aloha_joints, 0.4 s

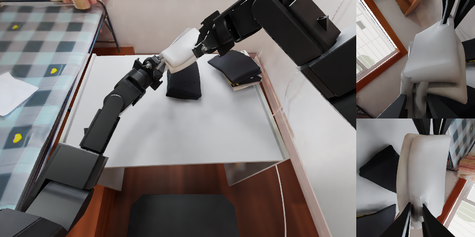R joints -60 21 50 -87 34 71 -2, 665 -39 256, 44 50 -74, 48 57 67, 15. L joints 19 -14 -19 85 -11 -18 2, 660 79 208, 82 -57 2, -48 -71 -51, 21. Torso joints 60. Base. Camera 219 27 572, 50 0 -86, 0 -100 0
[0.335, -0.241, -0.339, 1.491, -0.185, -0.321, 0.027, 0.21, -1.045, 0.374, 0.878, -1.515, 0.601, 1.235, -0.034, 0.15, 0.060, 0.000, 0.000, 0.000]

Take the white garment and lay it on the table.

[0.336, -0.236, -0.332, 1.488, -0.184, -0.319, 0.020, 0.00, -1.042, 0.374, 0.876, -1.526, 0.593, 1.232, -0.038, 0.54, 0.060, 0.000, 0.000, 0.000]
